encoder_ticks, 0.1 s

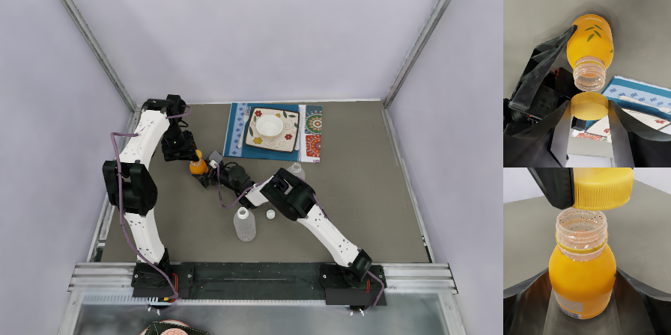R joints 51 149 85 69 -11 0, 386 217 48, 48 88 8, 88 -48 1, 63. L joints -7 116 109 -83 0 -113, 389 221 142, -1 0 -100, 96 26 -1, 39. Camera -141 -25 964, 50 4 -87, 1 -100 -4
2628,3740,3010,2829,1925,2045,63,1963,3364,3284,1098,2049,766,39

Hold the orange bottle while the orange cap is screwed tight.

2628,3740,3011,2829,1925,2045,58,1975,3347,3228,1138,2049,778,32
